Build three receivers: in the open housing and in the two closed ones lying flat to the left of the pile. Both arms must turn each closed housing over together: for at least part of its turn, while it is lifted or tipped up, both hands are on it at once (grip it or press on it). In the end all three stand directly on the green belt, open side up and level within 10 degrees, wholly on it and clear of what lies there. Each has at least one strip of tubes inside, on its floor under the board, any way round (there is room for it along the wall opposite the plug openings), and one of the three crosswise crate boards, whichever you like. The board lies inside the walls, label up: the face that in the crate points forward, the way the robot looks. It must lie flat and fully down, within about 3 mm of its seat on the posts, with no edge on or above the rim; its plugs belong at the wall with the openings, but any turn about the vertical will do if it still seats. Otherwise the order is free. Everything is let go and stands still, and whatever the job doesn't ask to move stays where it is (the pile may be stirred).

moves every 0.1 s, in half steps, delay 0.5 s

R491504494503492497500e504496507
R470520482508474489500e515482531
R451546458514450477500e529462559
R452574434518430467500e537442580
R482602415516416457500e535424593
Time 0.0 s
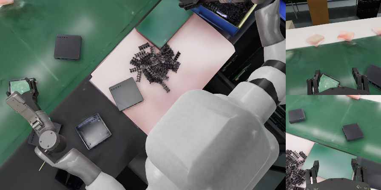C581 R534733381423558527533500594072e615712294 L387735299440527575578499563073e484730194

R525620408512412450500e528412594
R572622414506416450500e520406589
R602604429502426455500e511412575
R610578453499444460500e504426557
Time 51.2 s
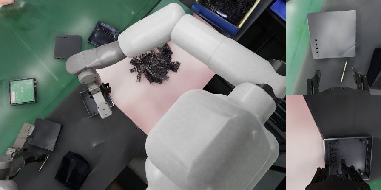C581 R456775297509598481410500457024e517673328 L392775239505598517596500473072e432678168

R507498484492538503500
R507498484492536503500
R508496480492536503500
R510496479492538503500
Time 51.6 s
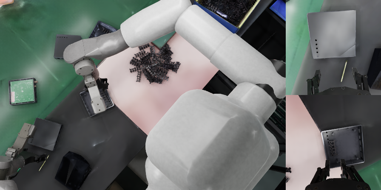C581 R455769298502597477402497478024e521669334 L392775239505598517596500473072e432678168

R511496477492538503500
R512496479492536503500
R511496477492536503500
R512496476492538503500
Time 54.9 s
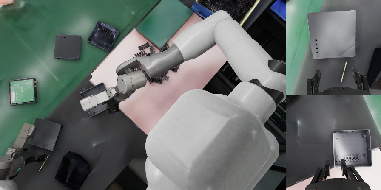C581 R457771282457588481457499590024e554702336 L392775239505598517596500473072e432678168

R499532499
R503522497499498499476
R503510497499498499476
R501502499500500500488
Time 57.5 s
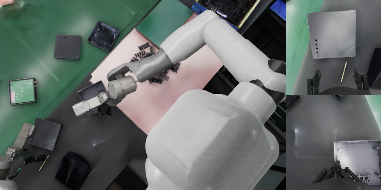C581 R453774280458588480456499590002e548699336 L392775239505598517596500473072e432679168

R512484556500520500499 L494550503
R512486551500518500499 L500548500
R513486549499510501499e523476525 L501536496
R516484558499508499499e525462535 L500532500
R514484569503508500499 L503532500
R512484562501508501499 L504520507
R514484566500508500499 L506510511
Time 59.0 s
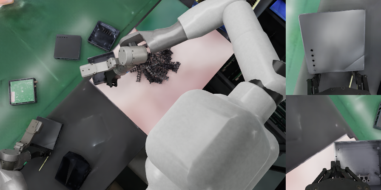C581 R461765314454588489475499597002e563686348 L392787245507598516593500462072e430685177

R515492570500506500499 L498500525500524500500
R514494569500506500499 L499500524500522500500
R515496568500506500499e514474508 L502500524500524500500
R515496570 L503500525500526500500
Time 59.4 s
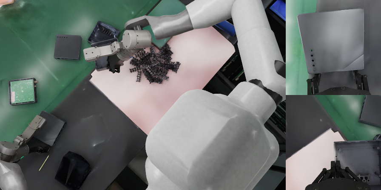C581 R464763327454588491479499598002e569681350 L392787250509598515585500447072e429686183

R517498569501504499499 L503500525500522500500
R515500570503506500499 L505500524500522500500
R515502570500506500499 L507500524499524501500e492488531
R517504566501506499499 L507500524499522501500e492486531
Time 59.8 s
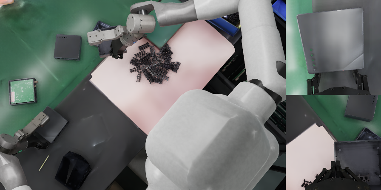C581 R466762338453588491482500598002e572677351 L392787254512598513576500435072e428686188

R515506568501506499499 L506498523500524500500
R517512569500506500499 L507500524500526500500
R517512569 L507500521500522500500
R517520563500506500499 L519500518500510500500
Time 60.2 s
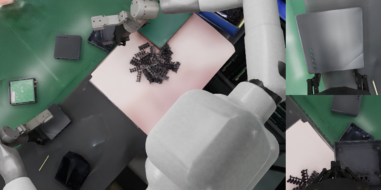C581 R469762352453588493485500599002e574674352 L393787259514598511563500423072e427686194

R515526565 L526500514
R516528558500504497499 L528502514
R515540551500506497499 L527502512e496488501
R512550548 L530502512e494486503
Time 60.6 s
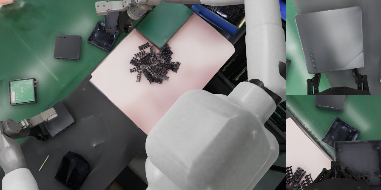C581 R473764367452588496489499599002e574673352 L396787264516598509549500413072e426685199

R515554539499504499499 L526500511
R512560528500506497499 L527500512
R506570517 L530500515
R506570508499504499499 L530500515
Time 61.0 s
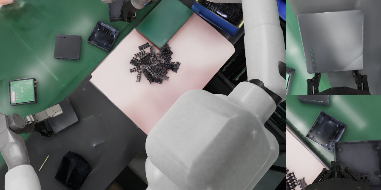C581 R475770379452588497492499600002e571675352 L402787268516598509548500413072e426684200

R507560504 L536502518
R504554499 L544504521
R501544496 L524498510e496488504
R504538496 L499492496e494482500
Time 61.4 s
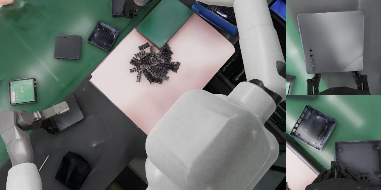C581 R476782385452588499495498600002e565680350 L407787271515598508548500413072e426684200

R503530497 L480462492
R504528496 L486438492
R503516497 L491454497
R503508497499500499517 L494458500
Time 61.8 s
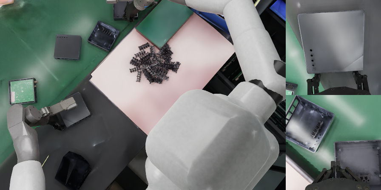C581 R476791385452588499496499600002e561686348 L413787274516598508548500412072e426683200

R501504496500498500517 L496448496
R501502496500498500513 L493460502e493470493
R503504497 L496486501e496482501
R504504499 L497500497
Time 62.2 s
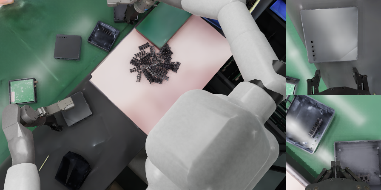C581 R477795385453588499496499600002e558688346 L410778272515598508548500412072e424678198

R503502497
R501476496
R503456500
R499446507
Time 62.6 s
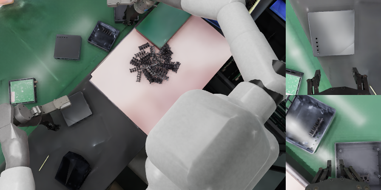C581 R477795385452588499496499600017e558688346 L410772272515598508548500412072e423674197

R496466504
R496472501
R499472501 Le497484506
R499470504 Le496482507
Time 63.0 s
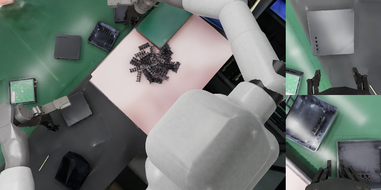C581 R478791385453588498496499600017e561686347 L410772272515598508548500412072e423674197

R499476504
R497480503
R497482503
R497484503
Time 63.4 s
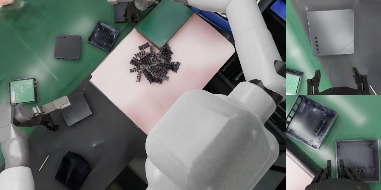C581 R478785384453588498495499600017e564682349 L410772272516598509548500413072e423673197

R499486504
R499486504 Le497484506
R497484503 Le497484506
R497488503
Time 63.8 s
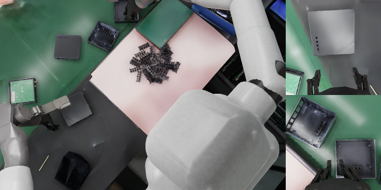C581 R478782384453588498495499600017e566680350 L410772272515598508548500412072e423672198

R497494503
R497496503
R497496503
R497496503
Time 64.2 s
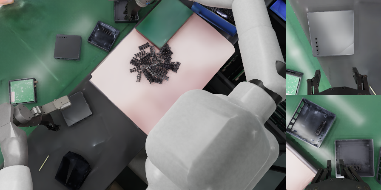C581 R479780385453588498495499600017e567680351 L410772272515598508548500412072e422671198

R497496503
hold
hold
hold
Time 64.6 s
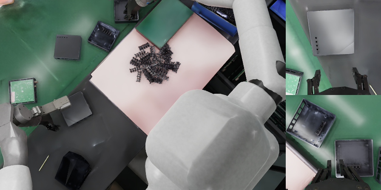C581 R479780385453588498495499600017e568679351 L410772272515598508548500412072e422670199

hold
R490498473487508496500 L501500501501486496490
R478496448474514495500 L500500503504472493490
R466492431476510496496 L496502504503470494483
R468494430482506496500 L497502503501472493488
R472496437487504496500 L499502504500476494493
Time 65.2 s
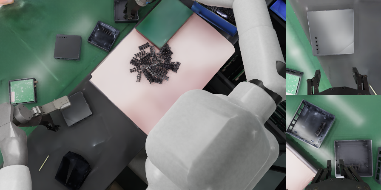C581 R478780385453588499496499600017e567679351 L410772272515598508548500412072e422670198

R472498437489504497500 L494502506500476494488
R471498433489504497500 L494500509500476494489
R474498435490502499500 L496500510500478494493
R474496435490502499495 L499502510500478494488
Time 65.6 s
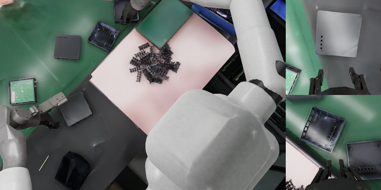C581 R473778374456589489505515599015e565680350 L410772274518597514564499423053e423671197

R474498433489504497495 L494502509500476494489
R474498435490502499500 L494502509500478494493
R475498437491502497500 L494500509498478493488
R474496433490504496500 L494500509498476493489
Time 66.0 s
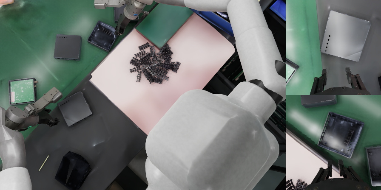C581 R468777362457589484508522597014e563682349 L409772275520597517576496435042e423672197

R474496433490502499500 L493502507497478494493
R475496434490502499500 L494502506497478494488
R475498431489504497500 L496502507497474494489
R474496435490502499500 L496502504497478494493
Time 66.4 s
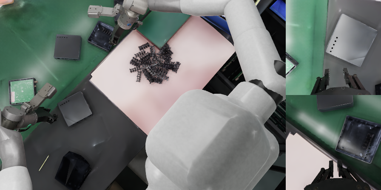C581 R462776349458588479513528595009e561685348 L408772278521596520587491451025e423674198

R475498437491502497500 L497502503497480492488
R474496433490504499500 L497500503496476490489
R475496434490504499500e477506492 L496500501496478493500
R476498435489504497491e474502492 L497500503496478493500
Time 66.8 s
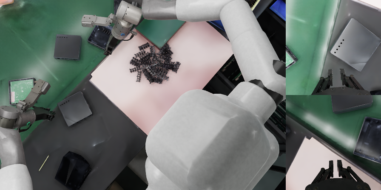C581 R456775336458587474516535592009e558688346 L406772279521595522593487467012e423676200

R474496435491502497491 L499502501494476492500
R474496441491502497500 L499502501496480493500
R475496440489504497500 L500502500496480493500
R477498444489506497500 L501502499494480492500
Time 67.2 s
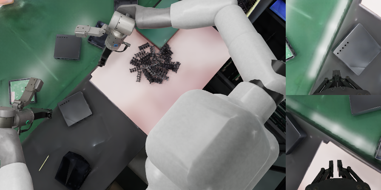C581 R451774323458586470520541589006e554691343 L406771280523595523597481482000e424677201

R479498449490504499500 L503502500496484493500
R484498459490504499500 L501500501497486494500
R487500468490504499500e483498495 L500500500499492496500
R490500473489504497500e484496496 Le497490506
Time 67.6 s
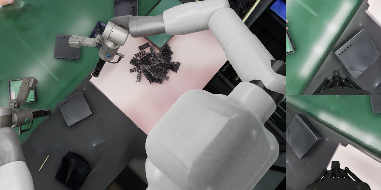C581 R447773313459585466523546586000e550692341 L405771280524594523597476496000e424678201

R493500482491504497500 Le496488504
R494500483494504497500 L497500497
R494502486494502497500
R494502486494502500500
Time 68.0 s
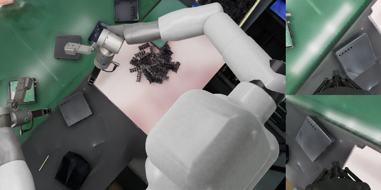C581 R443772305459582461527552581000e546694339 L405771280526594524596472506000e424679202

R496500487494502500500
R497500486493502499500
R497500486494502497500
R497502489
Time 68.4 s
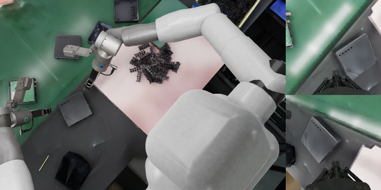C581 R442772302459581458530555578000e545694338 L405771281526594524596472506000e424678203

R498502493
R501502496
hold
hold
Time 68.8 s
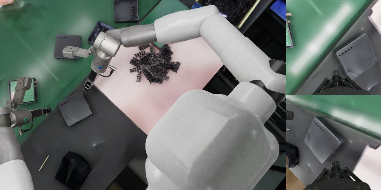C581 R441771300459580456532558575000e544695337 L405771280526594524596472506000e424678203

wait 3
R494528503 L501530501
R490552507 L501554504
R497546506 L507546501
R499538501 L506538500
R496536499 L503536503
R499536499 L506536500
